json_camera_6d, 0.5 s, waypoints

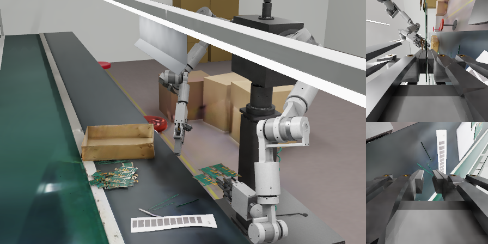R -23 123 1845, -10 93 -34, -12 -36 -93, 18. L 137 216 1581, -43 -30 85, 1 94 34, 2. Camera 917, 0 -94 -34
{"right": {"position": [-0.023, 0.123, 1.845], "rotation": [0.987, 0.049, -0.150, -0.123, -0.355, -0.927], "gripper": 0.018}, "left": {"position": [0.137, 0.216, 1.581], "rotation": [0.902, -0.155, 0.404, 0.008, 0.940, 0.342], "gripper": 0.002}}

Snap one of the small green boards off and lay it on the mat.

{"right": {"position": [-0.063, 0.065, 1.902], "rotation": [0.909, 0.091, -0.407, -0.356, -0.337, -0.872], "gripper": 0.021}, "left": {"position": [0.137, 0.216, 1.581], "rotation": [0.902, -0.156, 0.403, 0.010, 0.940, 0.342], "gripper": 0.000}}
